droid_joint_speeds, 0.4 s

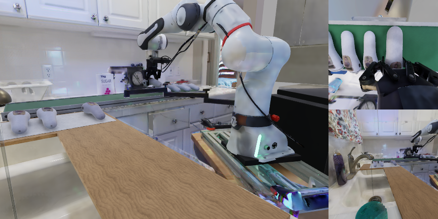R joints -70 47 0 -64 0 114 -8, 264 -735 110, 2 -6 -100, 89 46 -1, 61. Camera 400 591 237, -16 -96 -22, -99 17 0

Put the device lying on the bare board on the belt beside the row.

[0.01, 0.06, 0.00, -0.05, 0.00, 0.12, 0.02, 0.77]
